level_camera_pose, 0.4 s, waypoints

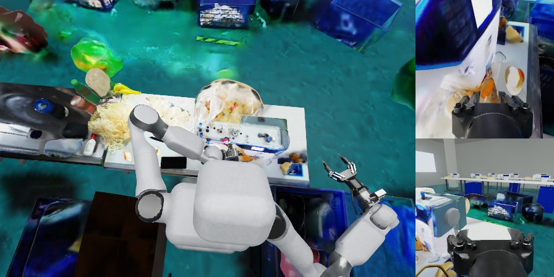R 611 940 217, -39 26 88, 91 -1 41, 88. L 222 1126 255, 66 74 13, 19 0 -98, 38. Camera 1155, 1 95 32, 100 -1 0
R653735304461526588591499541088 L555781314566574513519500402038

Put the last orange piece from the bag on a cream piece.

L556781313566574513519500402018
